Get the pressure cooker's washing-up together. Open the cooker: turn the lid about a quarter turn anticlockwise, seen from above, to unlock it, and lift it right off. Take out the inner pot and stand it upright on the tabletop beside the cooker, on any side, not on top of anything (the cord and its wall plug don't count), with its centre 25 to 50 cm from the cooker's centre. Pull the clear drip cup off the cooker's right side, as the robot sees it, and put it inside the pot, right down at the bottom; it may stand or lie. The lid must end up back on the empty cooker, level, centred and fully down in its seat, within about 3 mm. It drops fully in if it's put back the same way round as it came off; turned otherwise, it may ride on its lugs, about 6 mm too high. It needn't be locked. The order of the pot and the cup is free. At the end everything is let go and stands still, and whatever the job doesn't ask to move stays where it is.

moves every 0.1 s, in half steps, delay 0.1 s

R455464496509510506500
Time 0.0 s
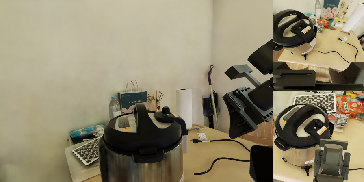C508 R569549353458567561581498558074

R409430494519520511500
R367408497528528518500
R362414507529538519500
R374438526529550519500
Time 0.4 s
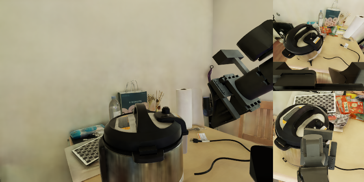C508 R552537350455557569583498556074

R379454534530554517500
R368464539537556517500
R358466541541558516500
R365472553546556516500
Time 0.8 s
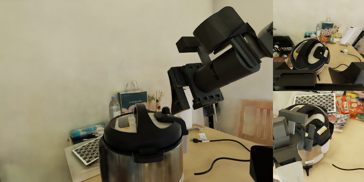C508 R527529352465541584592497539074

R382478564545556514500
R418498576538548511500
R439508579530540507500
R473508558520526502500
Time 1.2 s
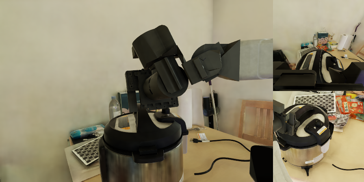C508 R504528360482521596598498519074

R494502535512518500500
R509498518506510498500
R508496512504508500500
R505502508502504496500
